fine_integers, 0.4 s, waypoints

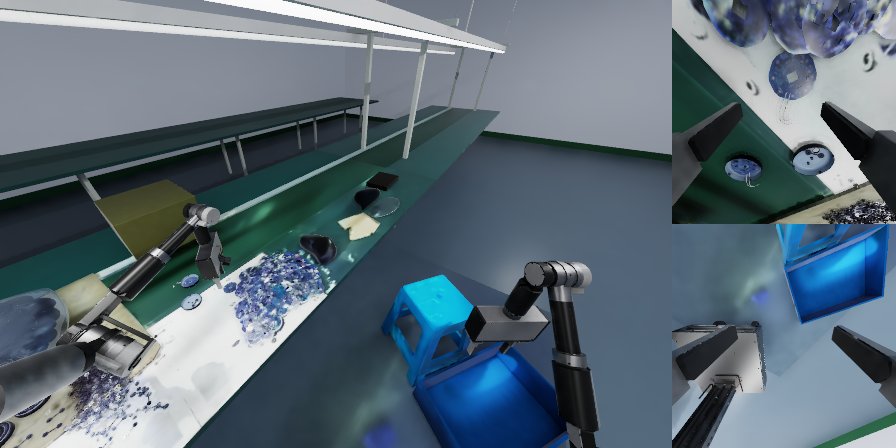R 452 -412 55, -2 -1 -100, 0 -100 1, 82. L 714 431 47, 0 1 -100, -96 -29 0, 67. Base. Camera 138 -1 700, 82 0 -58, 0 -100 0
45242,-41155,5474,31361,65,-390,8171,71443,43138,4745,-25175,18753,110,6748,0,0,0

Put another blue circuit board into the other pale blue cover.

45255,-41161,5472,31361,63,-364,8171,70985,40932,3288,-24395,19707,112,6557,1,-1,-13
